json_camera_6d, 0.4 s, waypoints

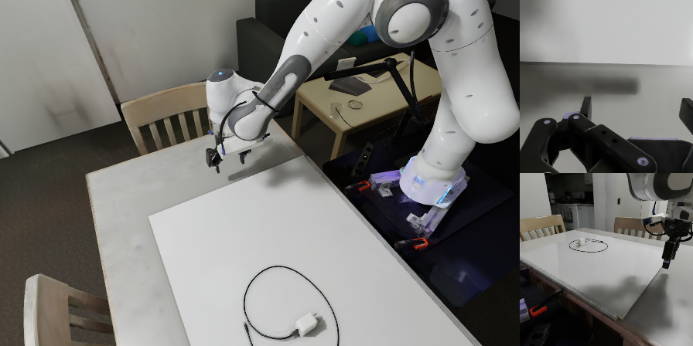R -102 -19 1013, 0 68 73, -88 35 -32, 88. Camera 788, 0 -67 -74
{"arm": {"position": [-0.102, -0.019, 1.013], "rotation": [0.474, 0.642, -0.603, -0.880, 0.349, -0.321], "gripper": 0.088}}

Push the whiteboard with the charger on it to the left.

{"arm": {"position": [-0.102, -0.019, 1.015], "rotation": [0.472, 0.650, -0.596, -0.882, 0.347, -0.319], "gripper": 0.088}}
